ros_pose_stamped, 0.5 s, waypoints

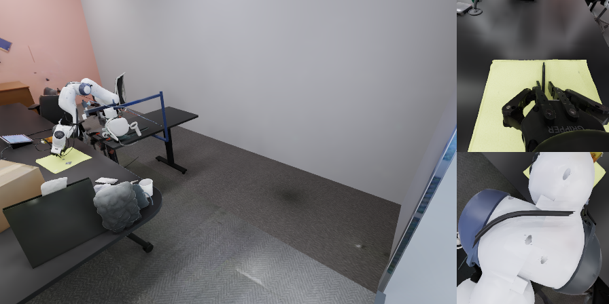R 571 78 0, 6 -66 -75, -99 -12 3, 26. Camera 995 2443 1024, -67 -57 -47, -65 76 0
pose: {position: {x: 0.5705, y: 0.0779, z: 0.0004}, orientation: {x: 0.702, y: -0.618, z: 0.255, w: 0.244}}
gripper: {position: 0.0259}

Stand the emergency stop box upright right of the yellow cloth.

pose: {position: {x: 0.5334, y: 0.0430, z: 0.0744}, orientation: {x: 0.626, y: -0.716, z: 0.250, w: 0.180}}
gripper: {position: 0.0862}
